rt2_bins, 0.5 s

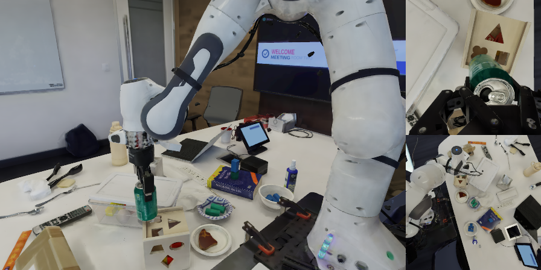R 467 271 242, -1 -3 -100, -96 27 0, 62. Camera -98 565 661, 69 -64 -34, -67 -74 2

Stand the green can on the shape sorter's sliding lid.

0 105 104 120 128 128 128 193
